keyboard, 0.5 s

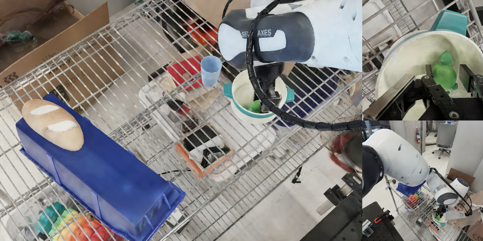R 184 825 484, 4 97 -24, 14 -25 -96, 43. Camera 855, 0 88 47, 100 0 0

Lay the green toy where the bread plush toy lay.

> x40
